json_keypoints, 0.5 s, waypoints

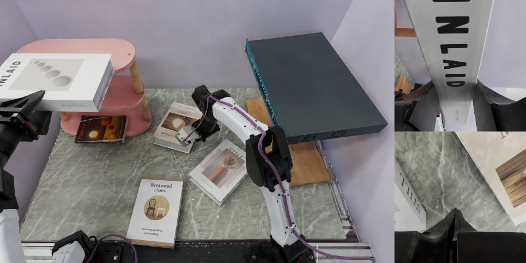R 429 -76 75, 6 24 -97, 77 61 20, 0. L 278 321 440, 100 -5 -3, 3 1 100, 39. Camera -89 -44 844, 57 1 -82, 0 -100 -1
{"right": {"points": [421.1, -104.4, 191.0, 420.8, -82.0, 72.6, 436.3, -69.9, 76.6]}, "left": {"points": [157.9, 326.1, 443.6, 278.7, 320.8, 469.2, 276.8, 320.2, 410.6]}}

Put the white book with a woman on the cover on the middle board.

{"right": {"points": [430.7, -120.6, 171.9, 424.4, -112.3, 52.0, 438.9, -98.7, 53.8]}, "left": {"points": [157.6, 326.0, 443.9, 278.1, 320.6, 464.0, 276.6, 320.1, 416.4]}}
